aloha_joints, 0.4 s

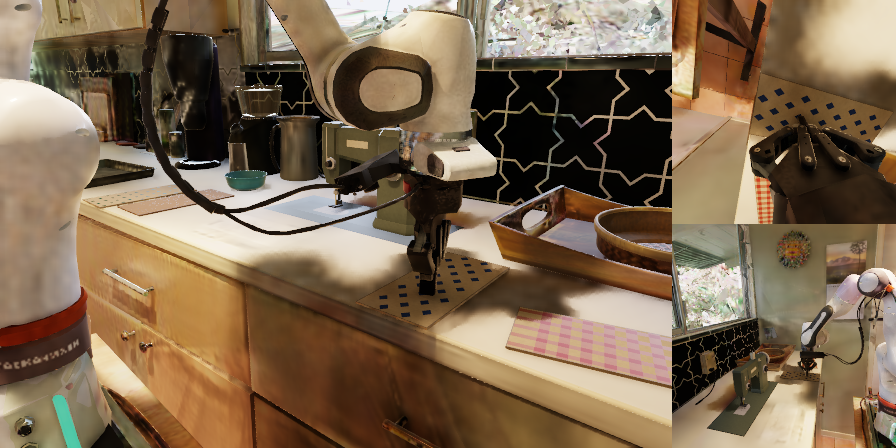R joints 11 1 -36 -143 6 147 38, 434 -201 16, 4 2 -100, 93 36 4, 0. Camera -74 -563 293, 65 70 -29, 73 -68 0
[0.192, 0.016, -0.635, -2.494, 0.103, 2.565, 0.664, 0.00]

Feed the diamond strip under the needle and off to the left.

[0.259, -0.008, -0.582, -2.562, 0.017, 2.597, 0.829, 0.00]
